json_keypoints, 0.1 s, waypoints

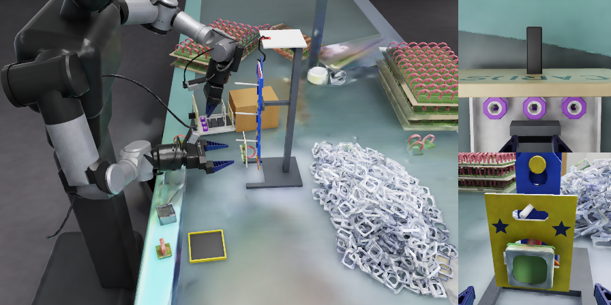R 398 10 112, 98 20 -2, 20 -98 1, 84. L 320 321 66, -31 -6 -95, -19 98 0, 26. Camera 384 -1032 962, 1 78 -63, 100 -2 -1
{"right": {"points": [280.6, -14.6, 113.8, 387.6, 60.6, 111.4, 408.6, -41.5, 112.0]}, "left": {"points": [357.8, 328.2, 179.6, 315.8, 343.6, 65.9, 324.3, 298.8, 65.8]}}

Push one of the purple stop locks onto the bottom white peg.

{"right": {"points": [272.6, -17.5, 114.2, 379.1, 58.4, 111.9, 400.9, -43.5, 113.6]}, "left": {"points": [358.8, 327.4, 178.9, 316.1, 342.3, 65.4, 324.5, 297.9, 65.5]}}
